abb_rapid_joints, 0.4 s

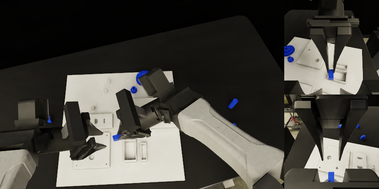R joints 19 106 78 -34 -55 -56, 350 -6 114, 0 86 -51, 100 0 -1, 9. L joints -11 104 80 -47 58 67, 350 54 126, 0 -86 -50, -100 0 0, 35. Camera 146 -5 777, 42 -12 -90, -29 -96 0
T_ROB_R: MoveAbsJ [19.0,105.6,78.5,-34.5,-54.8,-55.7], vmax, fine, tool0;
T_ROB_R: g_MoveTo 9.5;
T_ROB_L: MoveAbsJ [-11.4,104.2,80.5,-47.0,57.6,67.3], vmax, fine, tool0;
T_ROB_L: g_MoveTo 35.3;

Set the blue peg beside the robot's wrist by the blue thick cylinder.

T_ROB_R: MoveAbsJ [19.0,105.6,78.5,-34.8,-54.8,-55.8], vmax, fine, tool0;
T_ROB_R: g_MoveTo 0.0;
T_ROB_L: MoveAbsJ [-11.3,104.1,80.9,-47.5,57.7,67.4], vmax, fine, tool0;
T_ROB_L: g_MoveTo 34.7;
